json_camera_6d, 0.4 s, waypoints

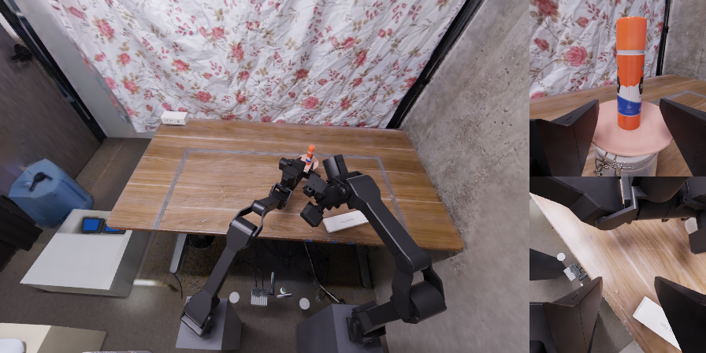R 168 93 761, -29 27 92, 63 -67 40, 49. L 186 -66 987, 55 -65 53, 84 44 -33, 58. Camera 856, 3 -62 -79
{"right": {"position": [0.168, 0.093, 0.761], "rotation": [-0.722, -0.692, -0.025, 0.627, -0.669, 0.400], "gripper": 0.049}, "left": {"position": [0.186, -0.066, 0.987], "rotation": [0.022, -0.621, -0.784, 0.836, 0.441, -0.326], "gripper": 0.058}}

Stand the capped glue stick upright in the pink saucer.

{"right": {"position": [0.168, 0.092, 0.761], "rotation": [-0.721, -0.693, -0.018, 0.630, -0.666, 0.400], "gripper": 0.048}, "left": {"position": [0.163, -0.039, 0.965], "rotation": [0.020, -0.614, -0.789, 0.834, 0.446, -0.326], "gripper": 0.058}}
